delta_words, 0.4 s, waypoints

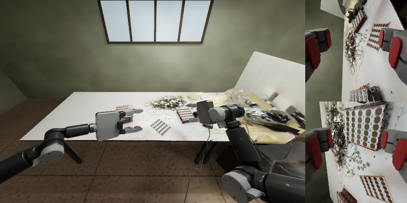R 310 599 626, -14 70 70, 10 71 -69, 105. L -81 513 474, 78 34 52, -7 88 -46, 106. Base. Camera 713, 0 61 79, 100 0 0

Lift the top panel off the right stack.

R right 0 open 1 L right 0 close 1 B520505499
